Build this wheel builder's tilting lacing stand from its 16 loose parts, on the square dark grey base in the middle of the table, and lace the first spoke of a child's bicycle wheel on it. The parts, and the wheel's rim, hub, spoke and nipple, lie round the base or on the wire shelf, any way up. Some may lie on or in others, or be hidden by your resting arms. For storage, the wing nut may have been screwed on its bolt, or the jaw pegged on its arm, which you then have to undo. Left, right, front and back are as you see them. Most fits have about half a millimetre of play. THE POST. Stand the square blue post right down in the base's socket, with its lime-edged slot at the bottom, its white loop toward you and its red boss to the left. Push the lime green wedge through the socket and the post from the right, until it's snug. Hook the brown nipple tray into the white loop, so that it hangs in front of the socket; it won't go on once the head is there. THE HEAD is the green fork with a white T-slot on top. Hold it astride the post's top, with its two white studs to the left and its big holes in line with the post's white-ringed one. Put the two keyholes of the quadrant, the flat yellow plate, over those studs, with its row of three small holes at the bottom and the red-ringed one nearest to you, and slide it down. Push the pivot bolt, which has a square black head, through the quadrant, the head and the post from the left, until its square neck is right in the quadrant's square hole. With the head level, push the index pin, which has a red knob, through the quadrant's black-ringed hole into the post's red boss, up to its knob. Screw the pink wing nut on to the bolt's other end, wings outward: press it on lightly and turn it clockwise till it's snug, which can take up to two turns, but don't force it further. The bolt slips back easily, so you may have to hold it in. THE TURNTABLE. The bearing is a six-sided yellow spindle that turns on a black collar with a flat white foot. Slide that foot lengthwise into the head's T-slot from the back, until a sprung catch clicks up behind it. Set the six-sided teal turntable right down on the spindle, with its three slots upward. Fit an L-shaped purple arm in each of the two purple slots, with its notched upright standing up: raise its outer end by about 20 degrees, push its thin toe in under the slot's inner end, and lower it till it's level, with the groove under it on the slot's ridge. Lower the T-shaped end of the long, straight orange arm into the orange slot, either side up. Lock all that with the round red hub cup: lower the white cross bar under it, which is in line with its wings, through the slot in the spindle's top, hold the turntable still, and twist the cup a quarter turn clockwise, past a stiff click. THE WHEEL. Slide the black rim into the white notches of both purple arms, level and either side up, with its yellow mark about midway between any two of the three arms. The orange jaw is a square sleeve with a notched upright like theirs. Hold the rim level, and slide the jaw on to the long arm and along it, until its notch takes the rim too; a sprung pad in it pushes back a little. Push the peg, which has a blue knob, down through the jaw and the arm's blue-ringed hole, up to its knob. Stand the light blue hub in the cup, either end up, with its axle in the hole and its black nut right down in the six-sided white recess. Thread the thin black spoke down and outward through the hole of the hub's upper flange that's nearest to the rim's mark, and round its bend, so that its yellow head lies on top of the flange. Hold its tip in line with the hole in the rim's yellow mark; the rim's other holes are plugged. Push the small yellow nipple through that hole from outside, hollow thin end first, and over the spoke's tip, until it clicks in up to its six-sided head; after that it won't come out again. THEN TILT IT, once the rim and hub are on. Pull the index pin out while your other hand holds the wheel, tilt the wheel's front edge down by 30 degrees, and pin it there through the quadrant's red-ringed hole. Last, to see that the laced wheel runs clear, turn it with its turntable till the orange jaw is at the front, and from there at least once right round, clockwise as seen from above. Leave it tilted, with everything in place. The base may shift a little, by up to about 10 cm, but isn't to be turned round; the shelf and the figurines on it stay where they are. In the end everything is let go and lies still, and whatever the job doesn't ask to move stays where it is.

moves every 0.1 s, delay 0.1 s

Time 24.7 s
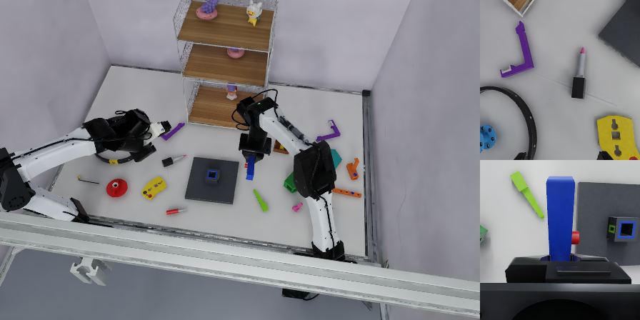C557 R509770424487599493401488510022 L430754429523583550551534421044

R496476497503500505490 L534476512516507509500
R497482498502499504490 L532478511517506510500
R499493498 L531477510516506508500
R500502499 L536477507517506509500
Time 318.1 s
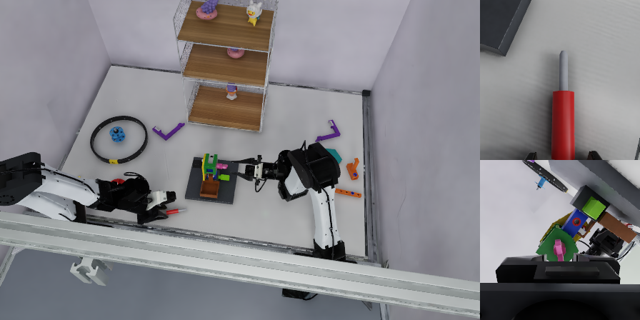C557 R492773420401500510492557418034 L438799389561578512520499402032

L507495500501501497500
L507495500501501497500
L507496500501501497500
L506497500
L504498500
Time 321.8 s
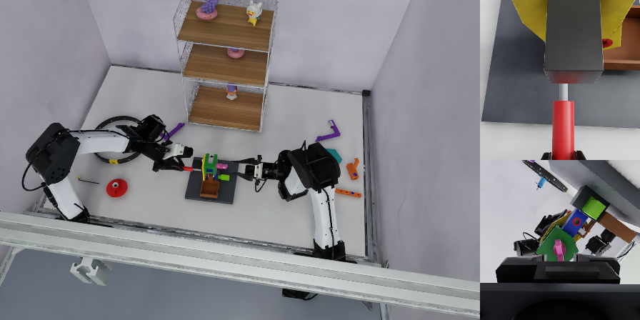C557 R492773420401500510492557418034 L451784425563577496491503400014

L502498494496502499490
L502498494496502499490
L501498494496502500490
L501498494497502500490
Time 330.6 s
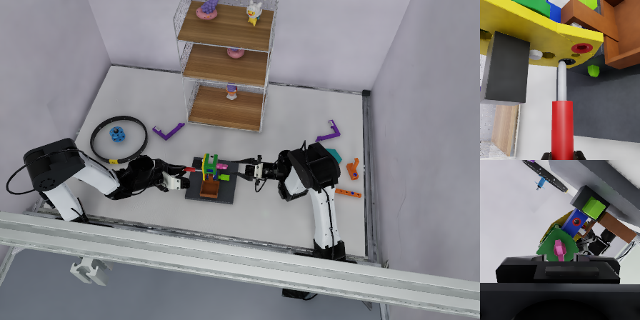C557 R492773420401500510492557418034 L453783424573544552493581442013

L498504500
L498504500
L498504499
L498504499
L498504500
L499503500
L499503500
L500502500
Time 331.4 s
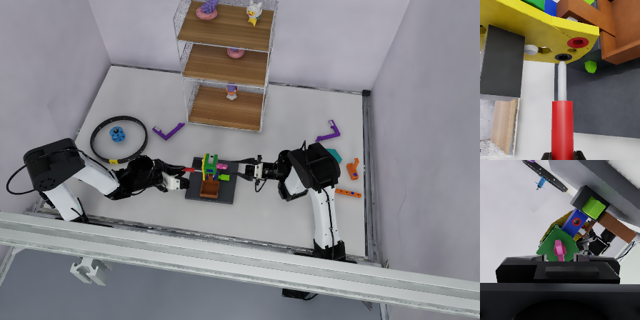C557 R492773420401500510492557418034 L453784424573544552493581442013

hold
hold
hold
hold
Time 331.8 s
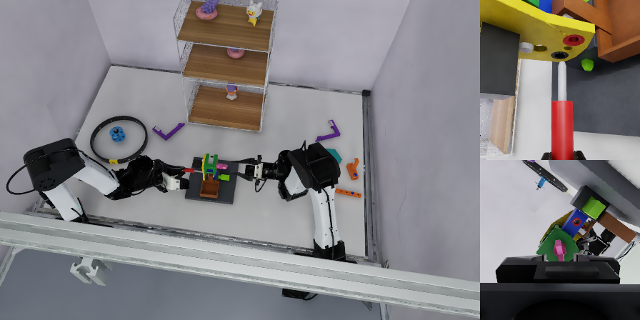C557 R492773420401500510492557418034 L452784424572545552492581441013

hold
L502499501501500499490
L503499502502501499490
L503499502
L503498502
L504495502502501498490
L504494502502501497490
L503495502502501498490
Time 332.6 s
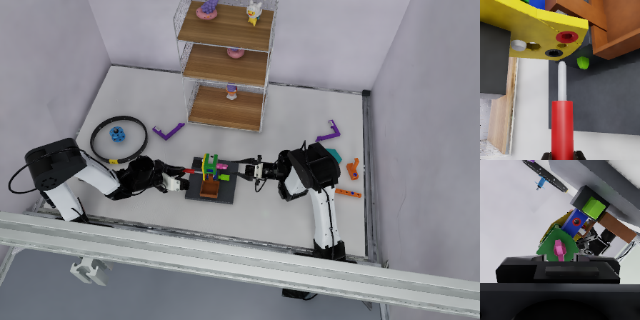C557 R492773420401500510492557418034 L452785424572546552491581442013

L503496501
L502498501
hold
hold
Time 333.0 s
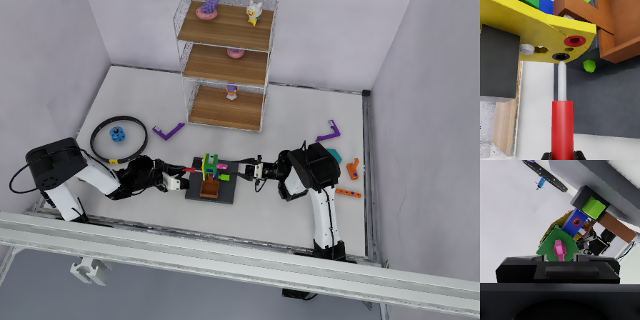C557 R492773420401500510492557418034 L453784424573544552491582443013

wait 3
L501500500499500500490
hold
L501500500498500501490
hold
hold
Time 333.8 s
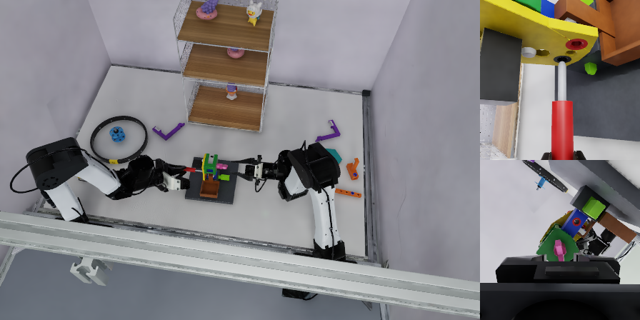C557 R492773420401500510492557418034 L454784425574544552491582443013

L499502499
L501501499
L503499499
L504497500
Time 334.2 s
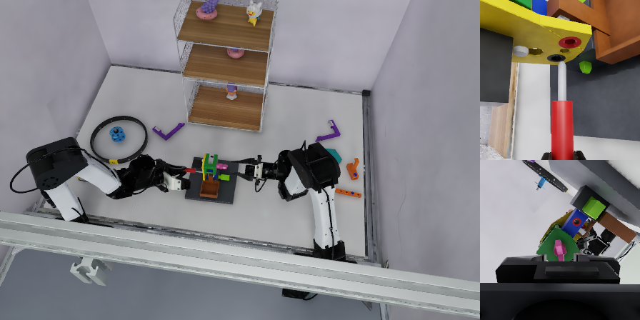C557 R492773420401500510492557418034 L453785424573546551490581442013

L505497499
L505498498
L505498498
L503499498
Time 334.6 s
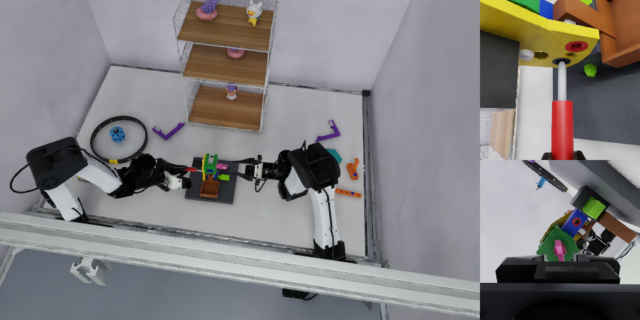C557 R492773420401500510492557418034 L454784425573545551490581442013

L503500498
L502500497
L502500497
L502500497
L502500498
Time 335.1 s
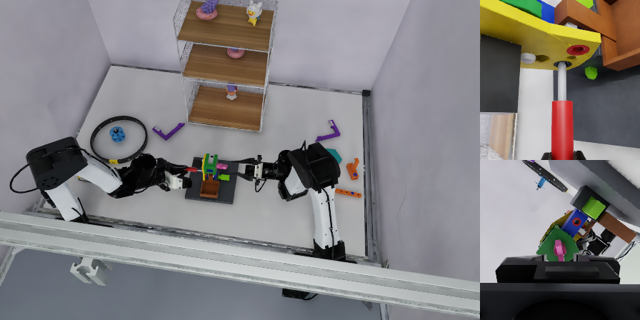C557 R492773420401500510492557418034 L455784425573546551490581442013

hold
hold
hold
hold
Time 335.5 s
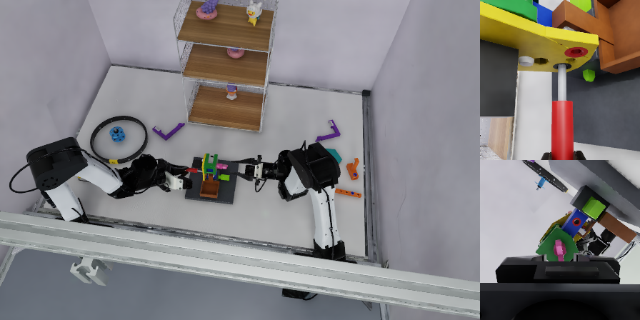C557 R492773420401500510492557418034 L455784424573546551490580441013

L501500500500498500490
L502500499
hold
hold
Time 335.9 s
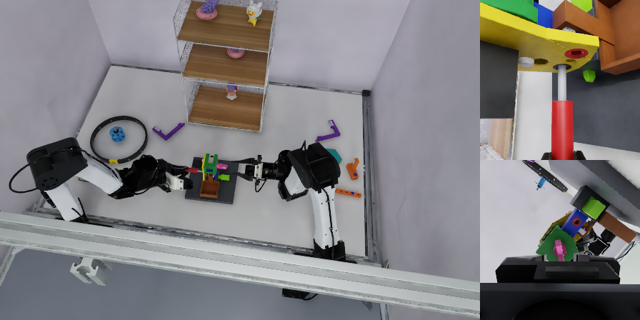C557 R492773420401500510492557418034 L455784424572546552491581441013

hold
hold
L501501501
L502501501
L503500500
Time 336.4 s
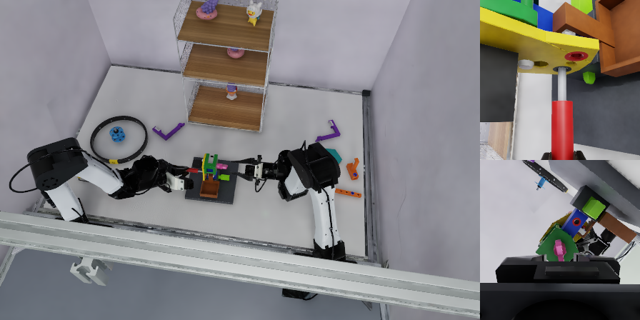C557 R492773420401500510492557418034 L456784424572546552491580441013

L503500499
L504500499
L504500499
L504500499
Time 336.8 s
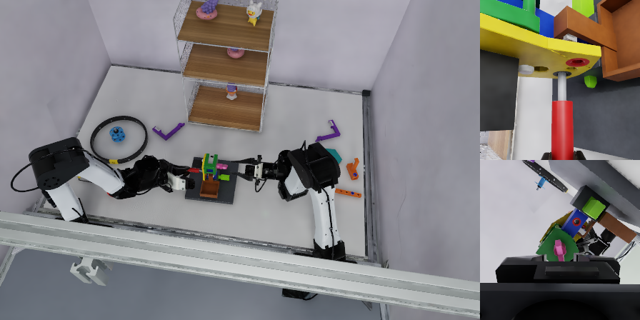C557 R492773420401500510492557418034 L457784424572546552492580441013

L504500498
L503500498
L502500499
hold
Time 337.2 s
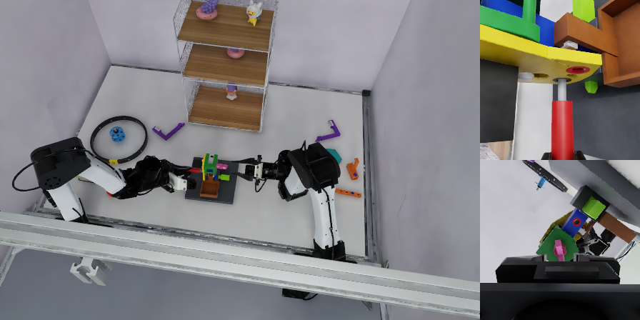C557 R492773420401500510492557418034 L458784424572546553492581441013

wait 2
L504500499
L507501498
L508501498500499500490
L508500498
L507500498
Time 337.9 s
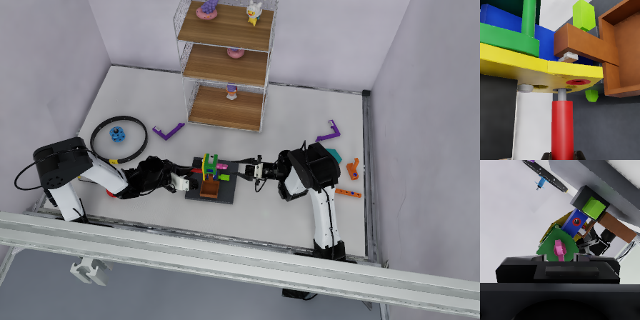C557 R492773420401500510492557418034 L460784424572545553492581442013

L507500498
L505500499
L502500499
L501500500
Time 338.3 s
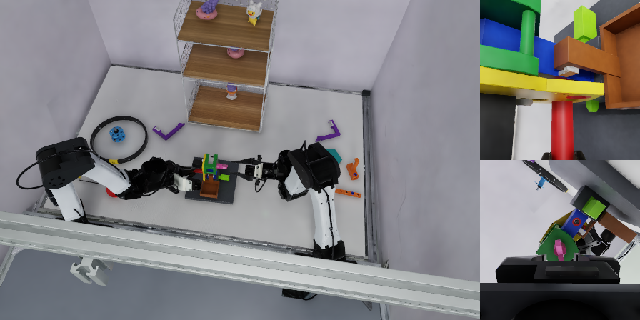C557 R492773420401500510492557418034 L462784423571546553492581442013

hold
L507494496500503497490
L512488493500506494490
L512489493500505495490
L511489494501505495490
L511489494501505495490
L511489494501505495490
L511489494501505495490
L511489494501505495490
L511489494501504495490
L511489494501504495490
L510489494501504495490
L510490494501504495490
R510498489495498499466 L506494497500502497490
R521495479490495498466 L502498499500501500490
R528493471486493497482 L499501501500499501490
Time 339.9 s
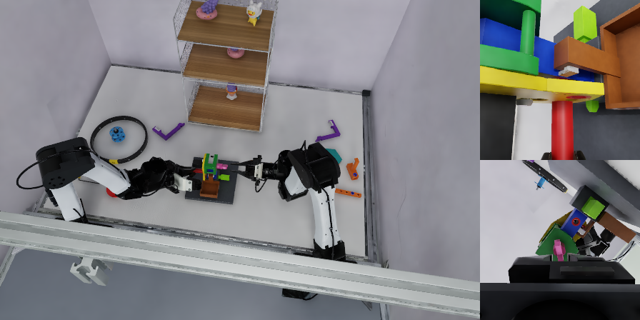C557 R493774419400501510492556417009 L462784423571546553492581441014

R524489478483498497500 L499501500
R515491486481504497500 L500500500500500500490
R505501496479510496500
R499509506478515495500
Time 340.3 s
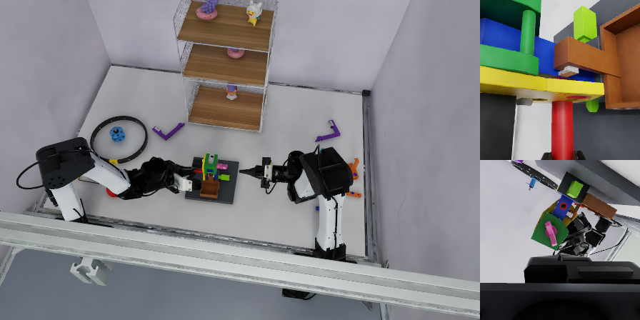C557 R500770413400504509494546411000 L462784423571546554492581441014

R496513514478519495500
R494514516479522494500
R497515516480523494500
R500514517481525493500
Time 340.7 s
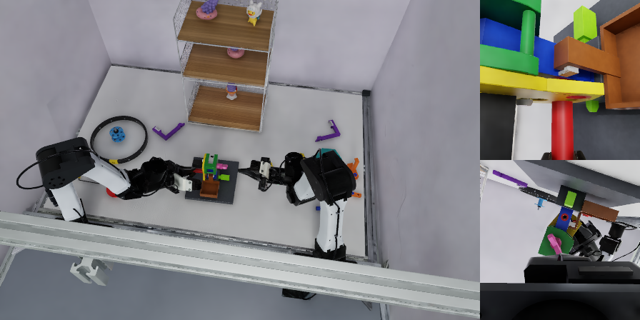C557 R499772416403511522482530406000 L462784423571546554492581441014

R504516517482526493500
R507518516482526493500
R510519514483527493500
R512520514484527492500
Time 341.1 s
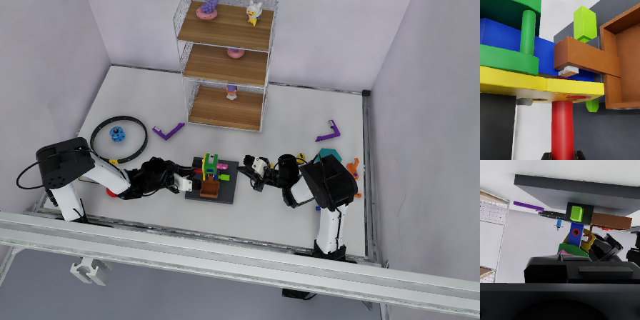C557 R498776420411522539464517408000 L462784423571546554492581441014

R513518511486527492500
R514516509487527493500
R512518505487527494500
R510520502486528495500
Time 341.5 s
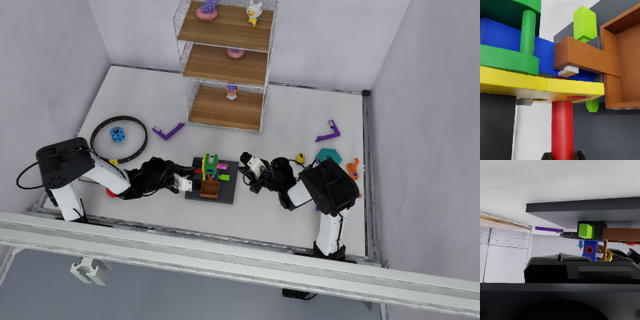C557 R499781423424534554445509417000 L462784423571546554492581441014

R507521500487530496500
R506521498488531497500
R504516497491529498500
R504514498493525499500
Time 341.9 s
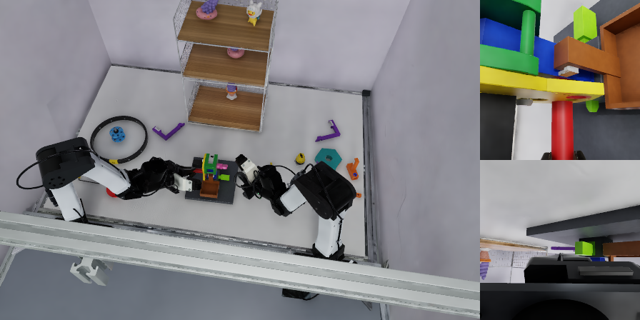C557 R498788421439545565428503430000 L462784423571546554492581441014

R506510501496520499500
R503506504498515500500
R499500506500511500500
R494497506501508501500
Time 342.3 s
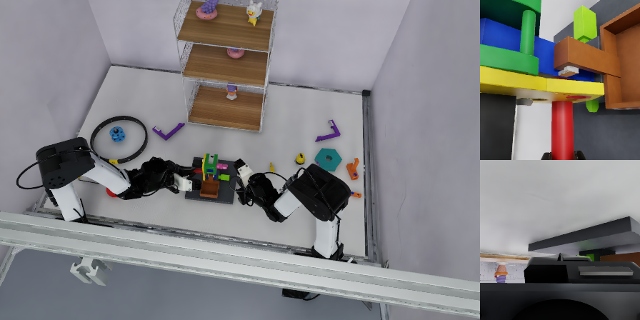C557 R498792419450551570419501442000 L462784423571546554492581441014

R491496504501506501500
R491497503501504501500
R492498502501504500500
R494498503501504500500
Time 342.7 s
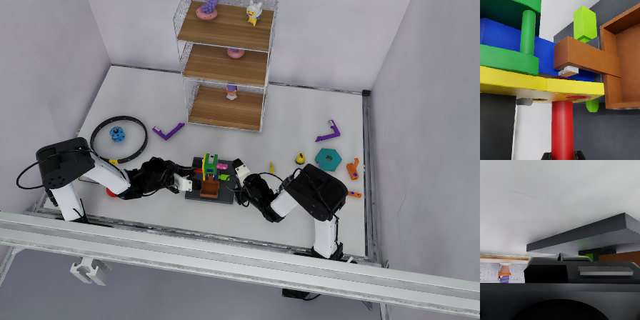C557 R496792419452551572417500445000 L462784423571546554492581441014

R495497503501504500500
R498497504501503500500
R499497505502503500500
R499496504502503500500
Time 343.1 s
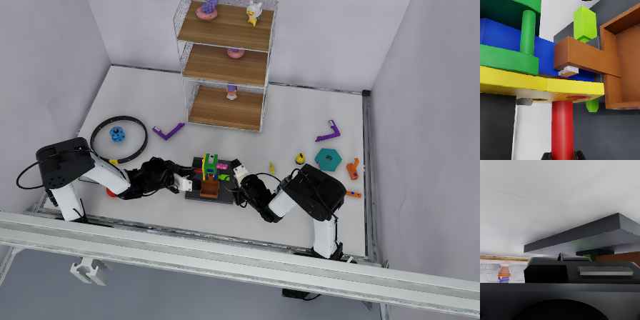C557 R495792419453551572416500446000 L462784423571546554492581441014

R498496504
R498495504
R498497503
hold
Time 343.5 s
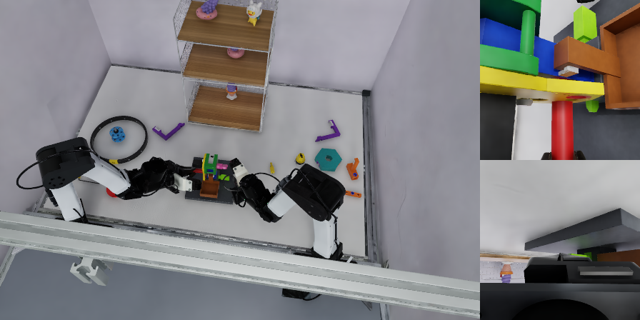C557 R494791420455550574415501448000 L462784423571546554492581441014

hold
hold
hold
hold
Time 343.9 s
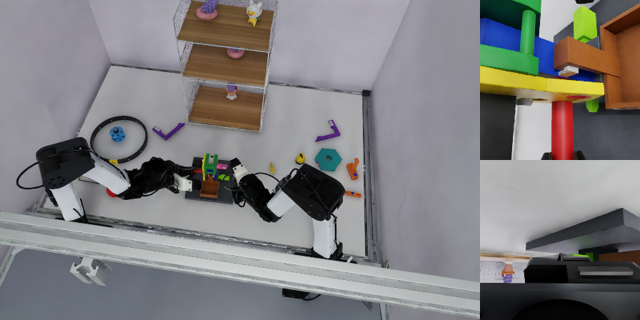C557 R495791420456550574415501448000 L462784423571546554492581441014

R497499500 L500500500500500500514
R495500500 L500500500500500500508
R493499501 L500500500500500500507
R491499501500499501500 L495504502
R490495500500498503500 L490508504500497503500
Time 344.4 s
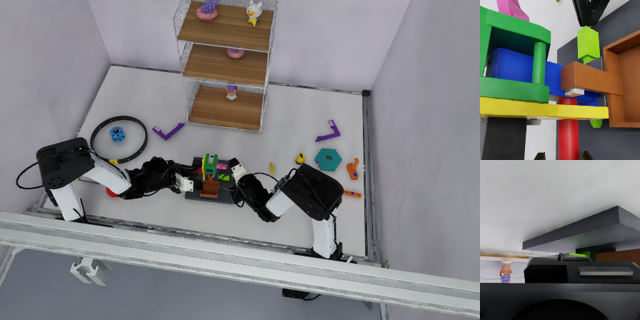C557 R493791420455549574415501448000 L464782422574543551493581442021

R488493498500496504500 L490508504500497503500
R486490497501495505500 L491508504500497503500
R482487496502493506500 L492508502500498503500
R482487496502493506500 L492508502500498503500
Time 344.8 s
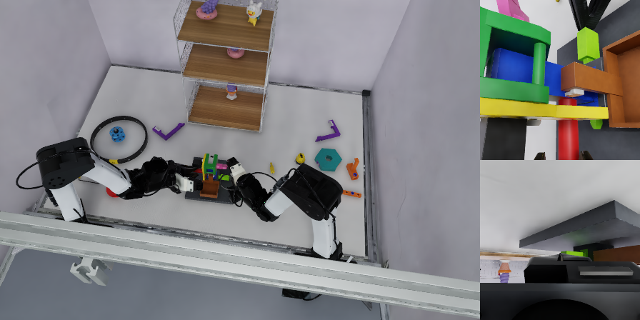C557 R492791420454549574415500448000 L464782422574543551493581442021

R480485496502493507500 L493507502500498503500
R478482496503492508500 L495505502
R476481496503491509500 L497503502
R474479495503490510500 L497503502
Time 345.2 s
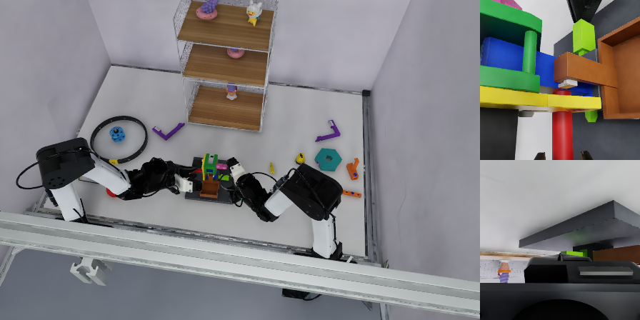C557 R492791420454549574415500448000 L463783422573544552492581442021

R471477495504489510500 L498502501
R469475495504489511500 L499502500
R469475495504489511500 L500502499
R470475495504489511500 L500502499
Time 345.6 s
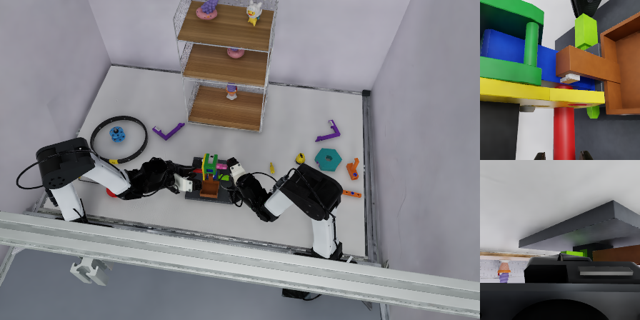C557 R492791420454549574415500447000 L462784423572545553493581442021

R470476495504489511500 L500502499
R470476495504489511500 L500502499
R470476495504489511500
R470476495504489511500
R470476495504489511500
R470476495504489511500
R470476495504489511500
R470476495504489511500
R470476495504489511500
R466471493504487513500
R461467492505485515500
R458464490505484516500
R455461489506483517500
R452458488506482518500
R449455487507480520500
R446452486507479521500
R447452486507479520500
R447452486507479520500
R447452486507479520500
